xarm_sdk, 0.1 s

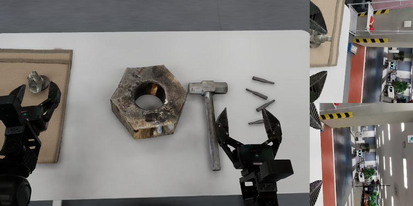R 449 -247 209, 100 1 3, 1 -100 -5, 93. L 554 313 128, 95 8 -31, 10 -99 5, 73. Camera 149 -4 864, 42 -3 -91, -2 -100 2
right.set_servo_cartesian([449.3, -247.0, 209.1, -62.1, -86.9, -117.2])
right.set_gripper_position(850)
left.set_servo_cartesian([554.0, 312.6, 127.6, 170.6, -71.7, 14.8])
left.set_gripper_position(664)

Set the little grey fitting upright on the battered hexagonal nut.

left.set_servo_cartesian([570.4, 329.9, 121.4, 173.5, -69.3, 12.3])
left.set_gripper_position(658)
